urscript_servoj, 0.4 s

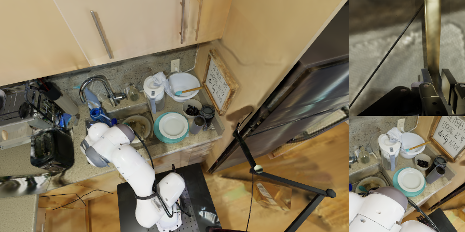R joints 30 52 4 -102 9 157 34, 528 372 43, -3 14 -99, 18 97 13, 17. Camera -70 -39 1309, 49 -14 -86, -28 -96 0
servoj([0.5210, 0.9092, 0.0697, -1.7721, 0.1606, 2.7387, 0.5898])
rq_move(205)

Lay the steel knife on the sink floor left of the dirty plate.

servoj([0.5241, 0.9981, 0.0619, -1.6707, 0.1503, 2.7451, 0.5835])
rq_move(254)
